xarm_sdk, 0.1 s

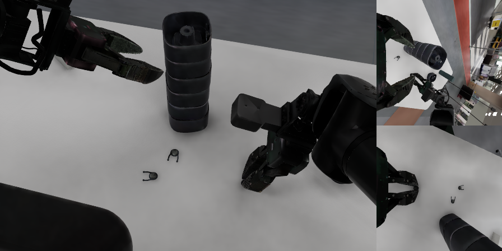R 514 -134 17, -5 40 -91, 99 12 0, 10. L 577 53 226, 38 -71 -59, -71 -63 31, 83. Camera -13 -144 951, 55 13 -83, 23 -97 0
right.set_servo_cartesian([513.9, -134.3, 16.9, 179.9, -24.1, 96.9])
right.set_gripper_position(93)
left.set_servo_cartesian([577.0, 52.8, 226.4, 152.2, -48.0, -26.7])
left.set_gripper_position(741)

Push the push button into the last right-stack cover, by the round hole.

right.set_servo_cartesian([506.2, -133.2, 32.1, 180.4, -24.1, 93.8])
right.set_gripper_position(0)
left.set_servo_cartesian([552.1, 48.4, 212.1, 143.3, -42.6, -11.4])
left.set_gripper_position(663)
